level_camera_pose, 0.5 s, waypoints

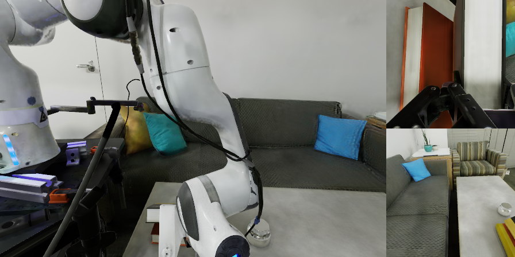R -29 485 562, -29 47 83, 1 -87 49, 46. Camera 617, 0 32 95, 100 0 0
R493621391471547583501413549046

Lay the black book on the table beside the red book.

R493618392471545584501412547006
